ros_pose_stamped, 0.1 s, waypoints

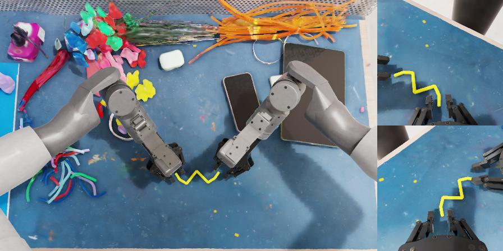R 276 -35 41, -57 44 -70, 62 79 0, 23. L 260 74 30, -53 -49 -69, -67 74 0, 22. Camera 168 38 1018, 21 1 -98, 6 -100 0
right_pose: {position: {x: 0.2757, y: -0.0351, z: 0.0405}, orientation: {x: -0.301, y: -0.871, z: -0.126, w: 0.368}}
right_gripper: {position: 0.0226}
left_pose: {position: {x: 0.2600, y: 0.0736, z: 0.0300}, orientation: {x: 0.333, y: -0.858, z: 0.141, w: 0.365}}
left_gripper: {position: 0.0223}

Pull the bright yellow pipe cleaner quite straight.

right_pose: {position: {x: 0.2654, y: -0.0199, z: 0.0302}, orientation: {x: -0.252, y: -0.888, z: -0.102, w: 0.371}}
right_gripper: {position: 0.0222}
left_pose: {position: {x: 0.2617, y: 0.0732, z: 0.0291}, orientation: {x: 0.287, y: -0.877, z: 0.117, w: 0.366}}
left_gripper: {position: 0.0220}
